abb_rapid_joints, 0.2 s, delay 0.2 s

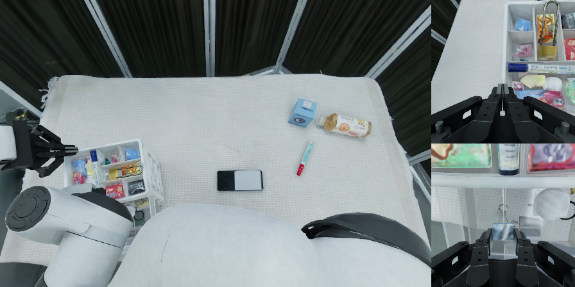R joints 5 24 58 -123 -18 134 18, 250 255 158, -11 5 -99, 18 -98 -7, 28. L joints -43 -36 64 -148 2 141 54, 457 336 263, 32 -43 -85, -95 -21 -25, 1. Camera 243 -39 851, 36 -1 -93, -2 -100 1
T_ROB_R: MoveAbsJ [4.8,23.6,58.1,-122.6,-17.5,133.5,17.9], vmax, fine, tool0;
T_ROB_R: g_MoveTo 28.3;
T_ROB_L: MoveAbsJ [-42.8,-36.1,63.9,-147.6,2.0,140.5,54.1], vmax, fine, tool0;
T_ROB_L: g_MoveTo 1.4;

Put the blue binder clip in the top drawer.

T_ROB_R: MoveAbsJ [4.5,23.3,58.3,-123.1,-17.4,133.8,17.8], vmax, fine, tool0;
T_ROB_R: g_MoveTo 42.5;
T_ROB_L: MoveAbsJ [-42.8,-36.1,64.2,-147.8,1.9,140.0,54.3], vmax, fine, tool0;
T_ROB_L: g_MoveTo 0.0;
